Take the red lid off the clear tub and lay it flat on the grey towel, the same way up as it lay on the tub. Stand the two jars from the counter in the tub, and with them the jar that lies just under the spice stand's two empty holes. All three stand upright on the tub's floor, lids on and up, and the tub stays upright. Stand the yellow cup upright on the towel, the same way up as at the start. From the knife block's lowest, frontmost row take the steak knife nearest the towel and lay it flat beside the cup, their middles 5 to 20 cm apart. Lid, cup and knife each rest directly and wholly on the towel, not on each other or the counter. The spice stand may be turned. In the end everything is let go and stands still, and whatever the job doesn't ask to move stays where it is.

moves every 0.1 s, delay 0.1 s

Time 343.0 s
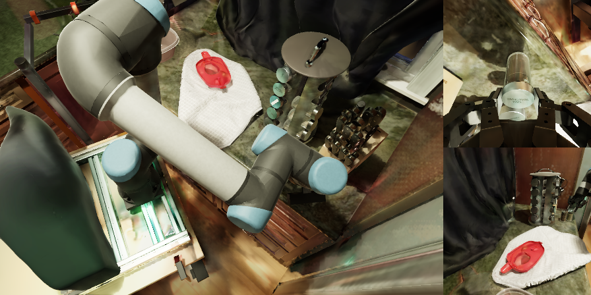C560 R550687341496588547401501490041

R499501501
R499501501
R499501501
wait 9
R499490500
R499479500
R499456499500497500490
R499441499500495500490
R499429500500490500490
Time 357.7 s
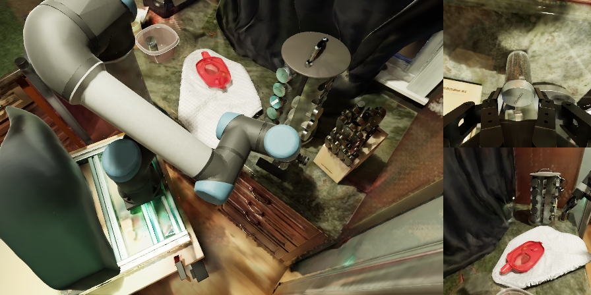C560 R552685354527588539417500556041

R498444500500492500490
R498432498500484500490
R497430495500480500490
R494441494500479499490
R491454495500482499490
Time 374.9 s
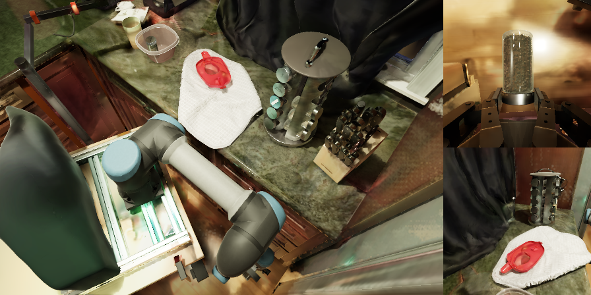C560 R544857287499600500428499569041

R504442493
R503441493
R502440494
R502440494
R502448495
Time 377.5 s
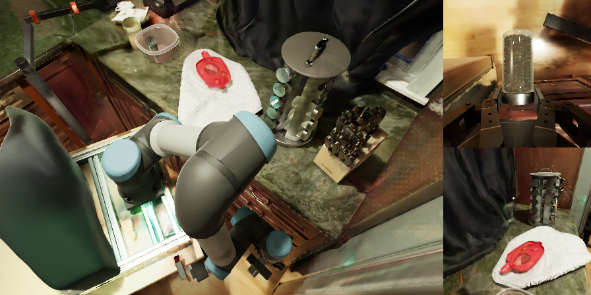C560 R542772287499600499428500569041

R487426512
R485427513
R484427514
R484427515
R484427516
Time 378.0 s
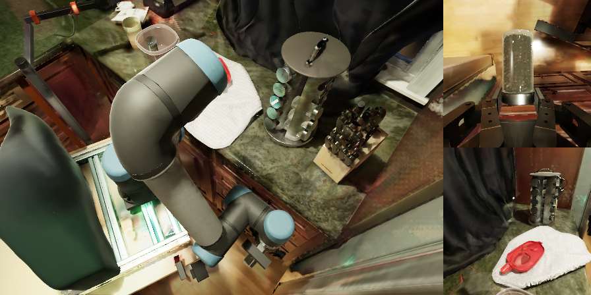C560 R536738292499600499428500569041

R486429520
R487430524
R492432532
R495433536
R498435540501500499490
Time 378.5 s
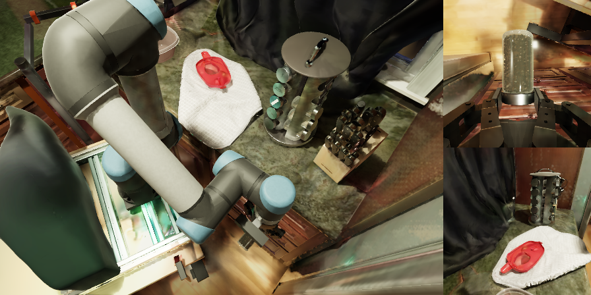C560 R530702305499600500428500569041

R499435541
R499442550508497496490
R499450558514493493490
R498466565524489489490
R499476568528487486490
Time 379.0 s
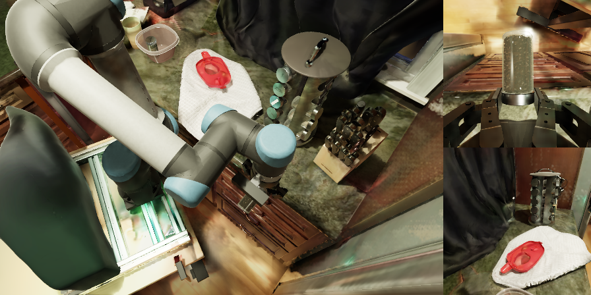C560 R528679326505599513424495565041

R499488566531486485490
R498492563531485485490
R502498554531485485490
R506499547532485485490
R512502537532486485490
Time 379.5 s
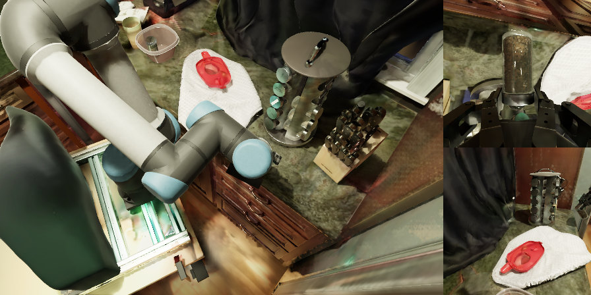C560 R528674354517578560409489541041

R514504531532486486490
R517507524530486486490
R518507520528487487490
R515512514522490489490
R511517510517492492490
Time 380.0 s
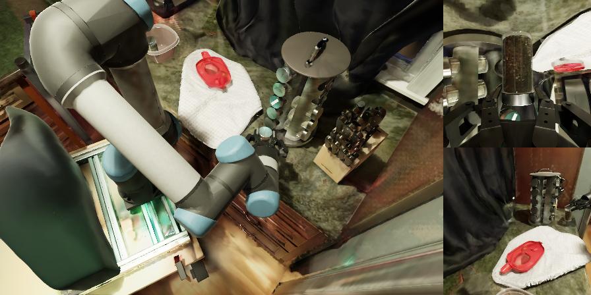C560 R534676367513537592401496516041

R506522505509496496490
R503524502504498499490
R501521501
R500518501
R500511501
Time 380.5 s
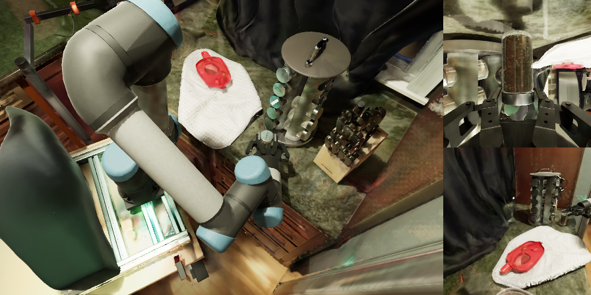C560 R537685369510526596401500510041

R499506501
R499502501
R499502501
hold
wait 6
R500500500500500500522
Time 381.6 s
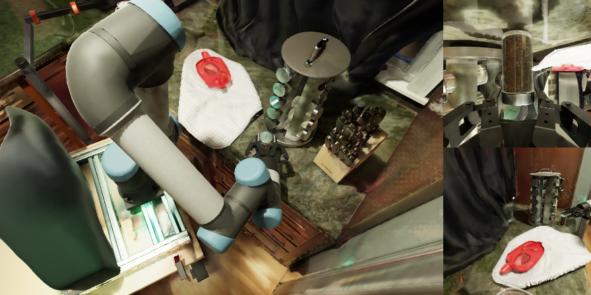C560 R536687369510526596401500510041

R500501500500500500522
R500501500500500500522
R500501500500500500517
R500501500494501501506
R500501500489501502500
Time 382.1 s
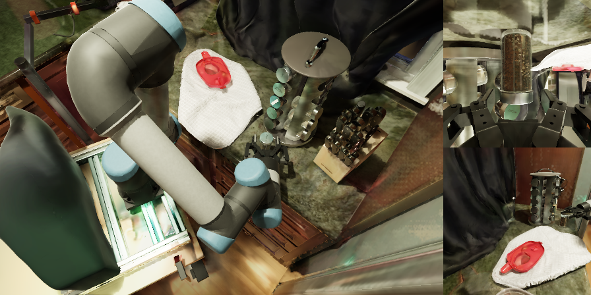C560 R536687369510527596401499510062

R500501500479502503500
R500501499473502504500
R499501499466503505500
R499501498464503505500
R499500499465502505500
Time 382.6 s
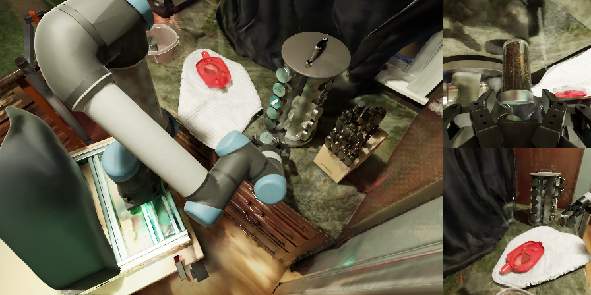C560 R536688368510566575401498514063

R500500498468502504500
R500499499477502503500
R501498498483502502500
R501497499492501501500
R502497499496500499500
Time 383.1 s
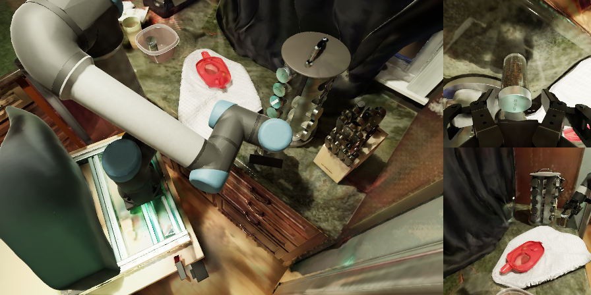C560 R536689368507588548402498517063

R502497499
R502497499
R501497499
R501498499
R501498499
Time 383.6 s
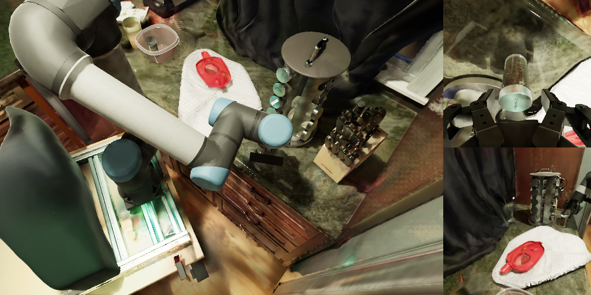C560 R536689368508588546401500517063

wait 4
R502499502
R503499503
R502499502500500500460
R501500501500500500460
R500501500500500501460
R501501501500500501460
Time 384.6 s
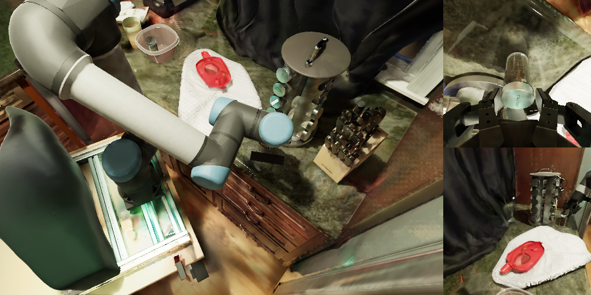C560 R537688368508588546401500517044

R500501500500500501460
R500501501500500500460
R499501500500500500460
hold
hold
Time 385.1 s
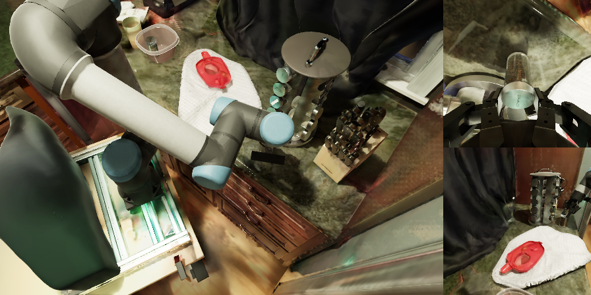C560 R537688368508588546401500517041

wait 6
R500490500
R500479500
R500456500500496500490
R500441500500491500490
R496432495500484499490
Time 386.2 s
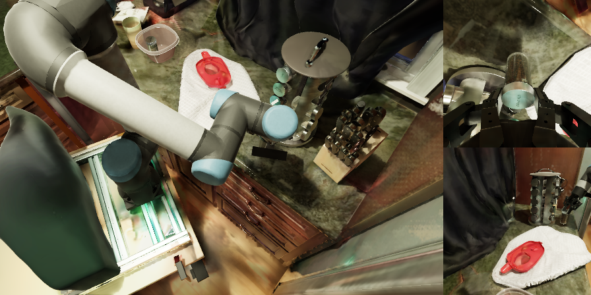C560 R536675369505588547401499513041

R492434490500481499490
R482445489500479499490
R475455492500480499490
R466473512500480499490
R463484529500481499490
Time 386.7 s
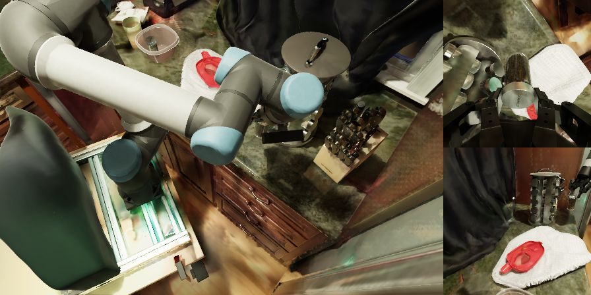C560 R529654366491588547401499484041

R457494548500479499490
R454498555500478499490
R451500560500476499490
R451501560500476499490
R451500560500475500490
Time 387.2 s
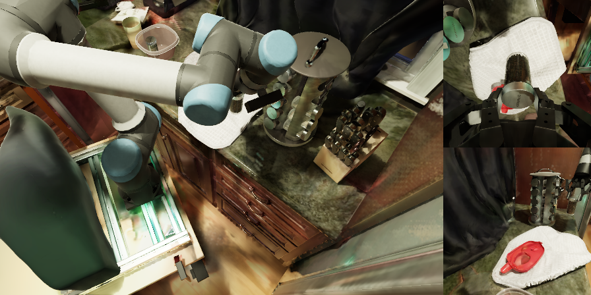C560 R506651391475588540415500448041

R451501560500475500490
R451501560500475500490
R452501559500474499490
R452501559500474500490
R453500560500474500490
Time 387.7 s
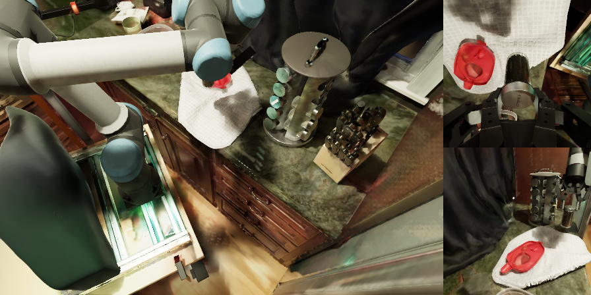C560 R482652418461588527442500418041

R453500560500475500490
R454500561501475499490
R454500560501475499490
R454500561501475500490
R453500561500475500490
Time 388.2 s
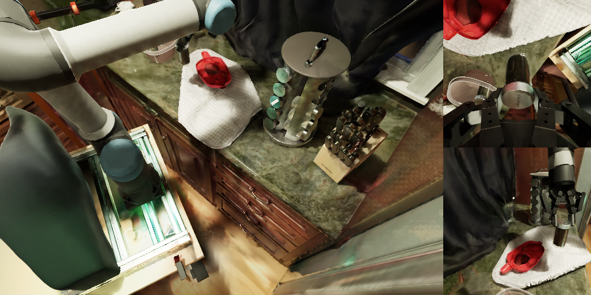C560 R460653445454588510479500402041

R453501561500475500490
R453501561500476499490
R454501561501477500490
R457503563501477500490
R460507564501476500490
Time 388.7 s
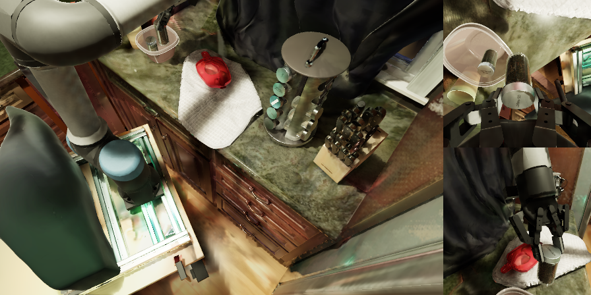C560 R440653470453588493514500401041

R469512564500477500490
R477515561500479500490
R487514547500485500490
R492511534500489500490
R497506516500495500490
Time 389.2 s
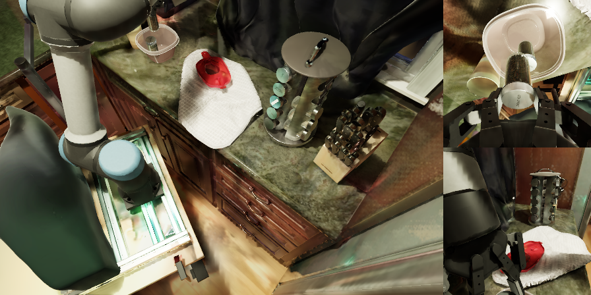C560 R428659496458588479545500411041

R499502507
hold
hold
hold
R501508502
R502518503
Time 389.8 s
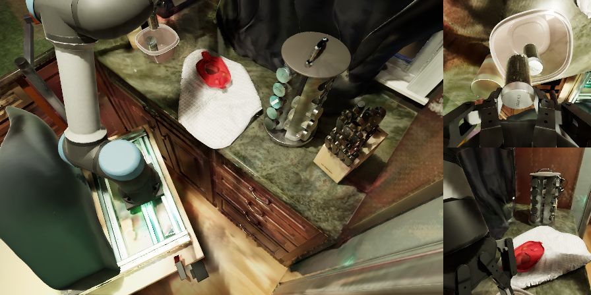C560 R428660498458588478547500412041

R501533503
R501542501
R500545500
R500542500
R500532500
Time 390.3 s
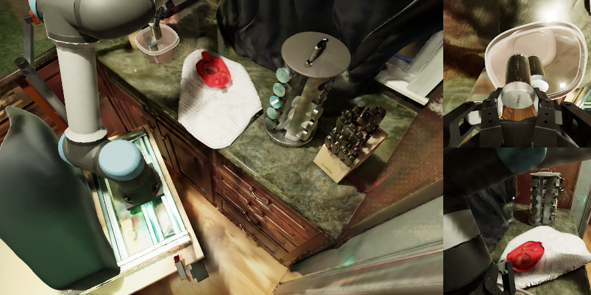C560 R428677499459588478547500412041

R500525500
R500519500
R500518500
R500512500
R500507500
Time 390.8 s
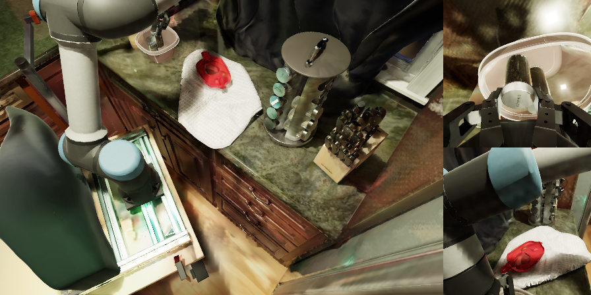C560 R428684499459588478547500412041

R500503500
R500503500
R500502500
hold
hold
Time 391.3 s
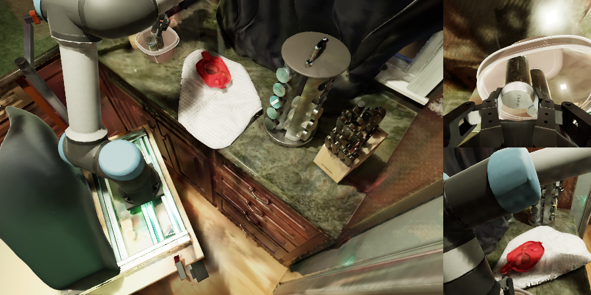C560 R428686499458588478547500412041

hold
R500500500500500500514
R500500500500500500511
R500500500500500500511
R500500500500500500507
R500489500
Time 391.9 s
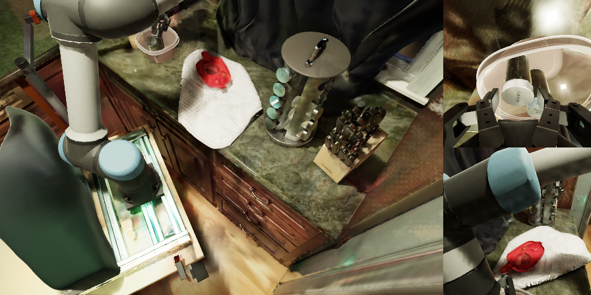C560 R428686499458588478547500412052

R500477500
R506458494503498496500
R511446489507497492500
R523448475510496489493
R531459464511496488493
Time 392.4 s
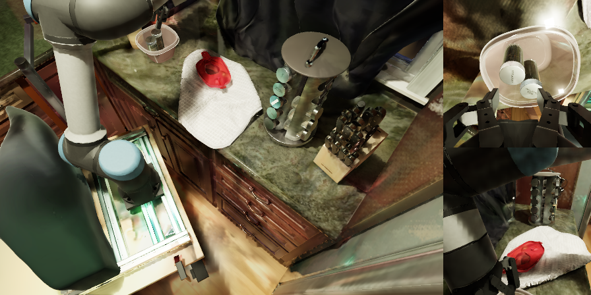C560 R431670495466592482550502413051

R541476450512496487490
R545485444512496486500
R548491440512496486492
R548491439512496486495
R547491439512496486492
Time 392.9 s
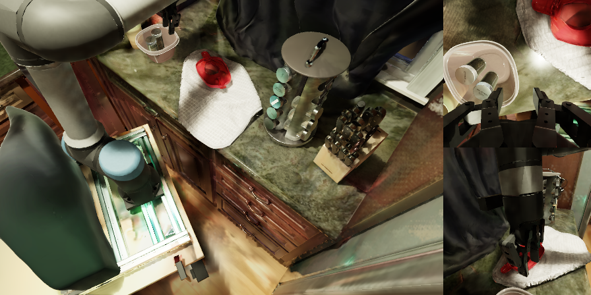C560 R450664473484599497555506417039

R547491439512496486500
R547491440512495486492
R548491440512495486495
R548492440512495486492
R548492439512496486500
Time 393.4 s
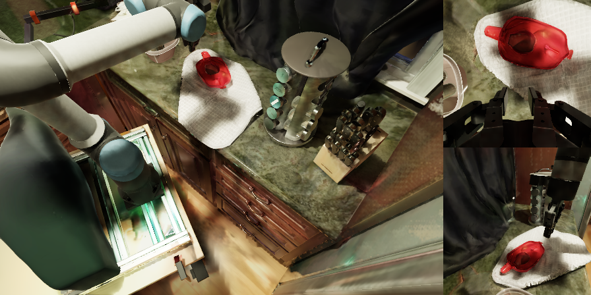C560 R474661443507598517564509423028

R547492440512496486493
R547492441512496486500
R548492442511496486492
R549492442511496486495
R550492442511495486492
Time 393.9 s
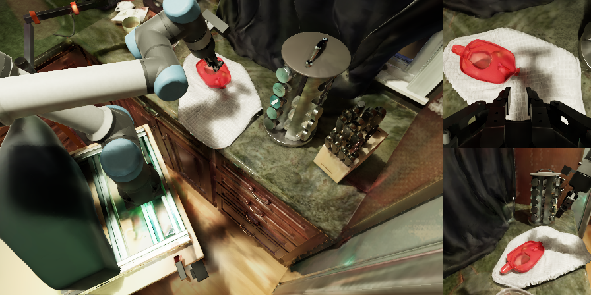C560 R497658415526590536570508429017

R551492442512495486500
R551493443512495486492
R551493444511496486500
R552493445511496486492
R553493445511496487500
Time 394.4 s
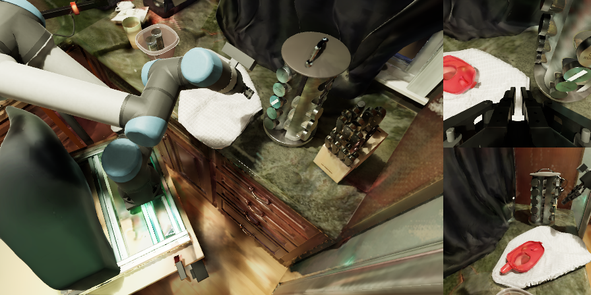C560 R521655390541574554577504436008

R550495449511496488493
R547494453510496488500
R535495465507497491500
R526495475505498493500
R513496488502500497500
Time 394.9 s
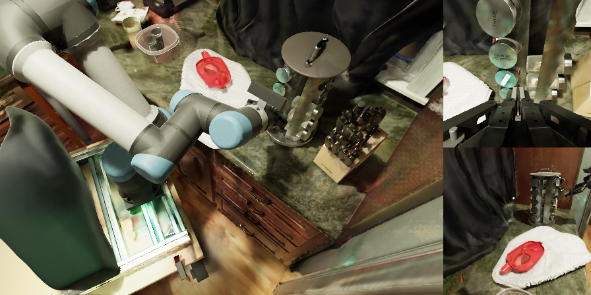C560 R539654372547559565580501441002

R506497495
R501497499
R500497500
R500497500
R500497500
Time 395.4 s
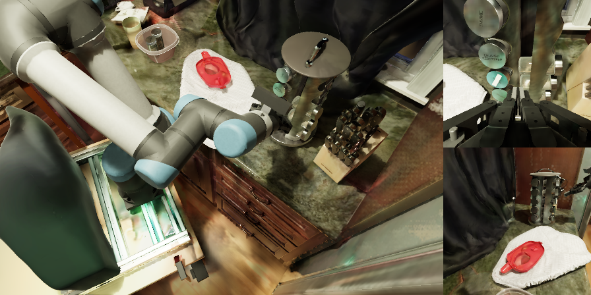C560 R541654370548557566580501440002

hold
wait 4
R504504504
R507508509
R512514516
R513518520
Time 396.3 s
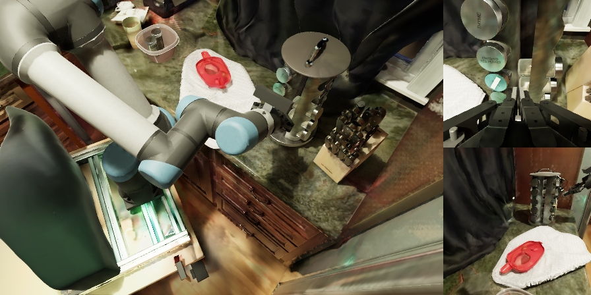C560 R543654372549557566580500440002

R512518520
R510517517
R502511514
R495509514
R489505515500504501499
